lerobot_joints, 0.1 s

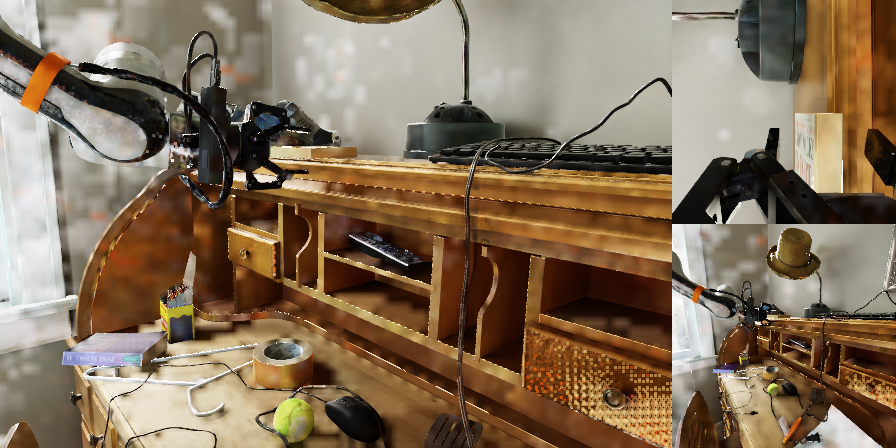R joints 18 25 -28 -95 -124 151 52, 825 -142 433, 83 -55 -6, -7 2 -100, 62. Camera 236 -655 453, 78 59 -18, 61 -80 1
{"j1.pos": 18.1, "j2.pos": 25.4, "j3.pos": -28.0, "j4.pos": -94.9, "j5.pos": -124.2, "j6.pos": 150.5, "j7.pos": 51.8, "grip.pos": 73}

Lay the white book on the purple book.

{"j1.pos": 17.8, "j2.pos": 26.7, "j3.pos": -27.8, "j4.pos": -93.6, "j5.pos": -122.8, "j6.pos": 150.6, "j7.pos": 52.1, "grip.pos": 74}
